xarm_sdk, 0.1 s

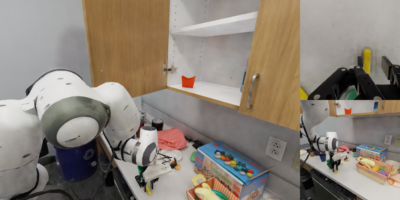R 461 169 33, -2 -3 -100, -100 -6 2, 36. Camera 248 -382 700, 36 88 -30, 93 -37 0
arm.set_servo_cartesian([461.0, 169.5, 33.0, 178.8, -1.5, -86.7])
arm.set_gripper_position(351)

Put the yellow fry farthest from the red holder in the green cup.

arm.set_servo_cartesian([465.2, 175.5, 17.7, 179.7, -0.1, -86.8])
arm.set_gripper_position(350)
